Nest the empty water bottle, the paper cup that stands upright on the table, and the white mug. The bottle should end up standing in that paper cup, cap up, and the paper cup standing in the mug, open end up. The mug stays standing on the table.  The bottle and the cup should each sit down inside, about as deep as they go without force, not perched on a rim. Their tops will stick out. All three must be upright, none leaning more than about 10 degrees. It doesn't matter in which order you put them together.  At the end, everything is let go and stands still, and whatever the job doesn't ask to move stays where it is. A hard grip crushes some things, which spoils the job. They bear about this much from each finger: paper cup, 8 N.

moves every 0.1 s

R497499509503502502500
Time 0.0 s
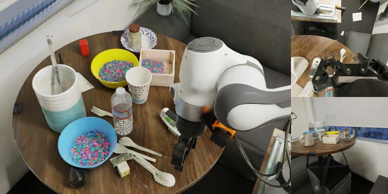C551 R529693350496597477453478415089e649610351

R494498518506504504500
R489496532510508506500
R486495544513511508500
R488495542513511508500
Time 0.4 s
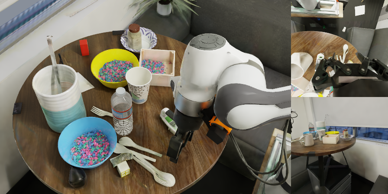C551 R526693356492598483450481415089e650610350

R488495543514511509500
R487494545515512510500
R489495542515512509500
R489494545515512509500
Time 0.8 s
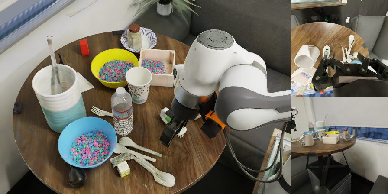C551 R522691368483598497443487419089e650611347

R488494547516513510500
R489494543514511509500
R488494545515512509500
R488493547516512509500
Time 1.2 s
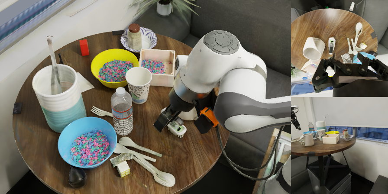C551 R517690382474596514435493425089e650612343

R489494543515511509500
R488494544515512509500
R487493547515512510500
R488493543514511509500
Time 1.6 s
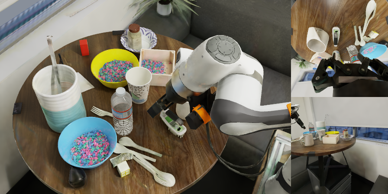C551 R513688394468590530427497431089e647612339

R489494541513510508500
R489495536512509507500
R489496532510508507500
R490497528509507506500
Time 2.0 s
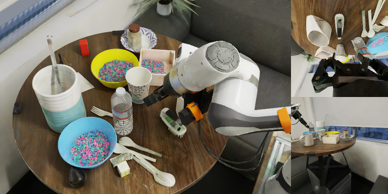C551 R511687403466585541422499437089e643612335

R491497523507506505500
R492497520506505504500
R493498517505504504500
R493498516505504504500
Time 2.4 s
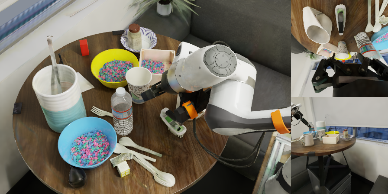C551 R510686409465581548419500441089e640612333

R493498515505504503500
R493498514505503503500
R493498514504503503500
R494498511503502503500
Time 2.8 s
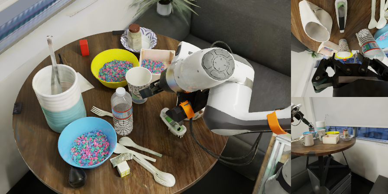C551 R509686411465578551418500443089e638612332

R495498509502502502500
R495499507
R495499505
R495498505
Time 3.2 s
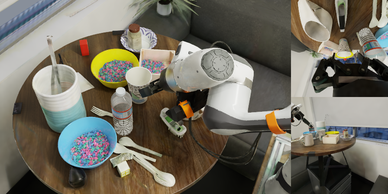C551 R509686412465578552417500444089e637612332

R495498505
R496498505
R496499503
R497499502
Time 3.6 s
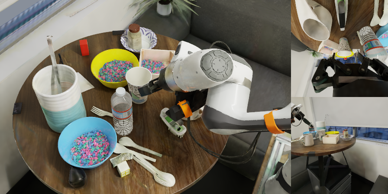C551 R508686413465577553417500444089e636612332

R498499500
R499499500
hold
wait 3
R497507505
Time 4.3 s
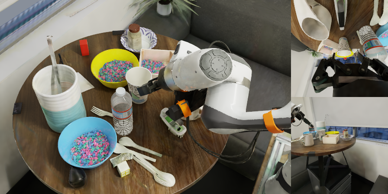C551 R507685413464577553417500444089e635612333

R493515510499499499500
R488526517498498499500
R483534522497498498500
R485529518497498499500
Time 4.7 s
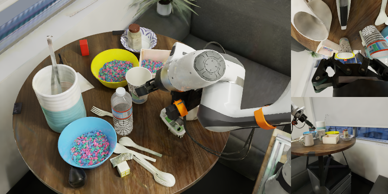C551 R506690417465577553417501444089e631611335

R483529517497499499500
R484525515
R485522513
R487520512
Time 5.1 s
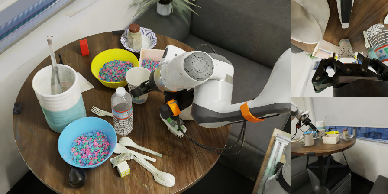C551 R502700423465579551418501443089e622609343

R489517510
R490514508
R492511506
R493509505
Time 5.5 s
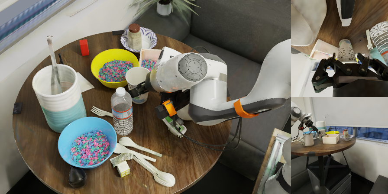C551 R499704426465579551418500443089e617608347

R495508504
R495508504
R496508504
R496508504
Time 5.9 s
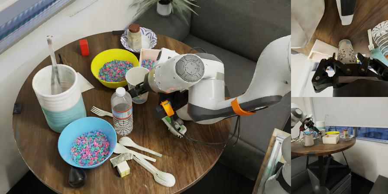C551 R498706427465579551418500443089e615608349

R497505503
R498503501
R499501500
hold
